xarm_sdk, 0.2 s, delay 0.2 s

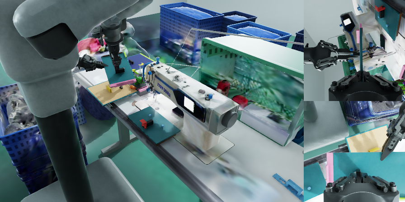R 324 97 213, 16 26 -95, 28 91 30, 11. L 309 169 211, 68 -73 -8, 16 26 -95, 6. Camera -124 -763 711, 50 65 -58, 80 -61 0
right.set_servo_cartesian([323.5, 97.0, 213.0, 162.7, 4.0, 161.7])
right.set_gripper_position(105)
left.set_servo_cartesian([308.6, 169.4, 211.0, -95.1, 17.4, -138.6])
left.set_gripper_position(55)

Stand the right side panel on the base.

right.set_servo_cartesian([323.4, 97.1, 213.0, 162.7, 4.0, 161.7])
right.set_gripper_position(226)
left.set_servo_cartesian([307.8, 170.3, 209.7, -94.9, 17.4, -138.6])
left.set_gripper_position(0)
